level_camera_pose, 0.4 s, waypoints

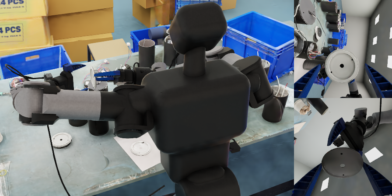R -214 837 1275, -96 -15 -25, 29 -66 -70, 93. L -257 833 1256, 68 11 73, -1 -99 16, 101. Camera 1163, 0 60 80, 100 0 0
R446709569404485475529434430093 L436708564568511573499401516101

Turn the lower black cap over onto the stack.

R447708569405484475529435430083 L436708564568511573499401516102
